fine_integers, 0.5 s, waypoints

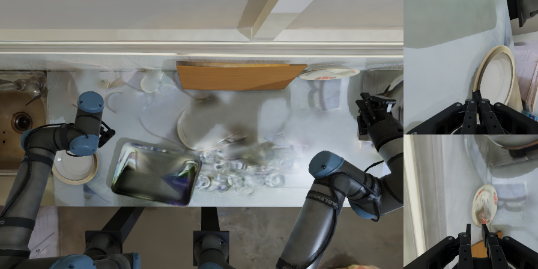R 648 -674 301, 68 0 -73, -73 0 -68, 24. L 479 279 31, -55 41 -73, -58 44 68, 2. Camera 612 -198 1007, -10 0 -100, 0 -100 0
64758,-67401,30075,-17865,17827,-7018,2379,47852,27927,3059,11804,-23722,-9375,244

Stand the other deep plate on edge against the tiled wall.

64757,-67402,30073,-17866,17838,-7003,2364,57142,29105,10837,16853,-26509,-6050,1
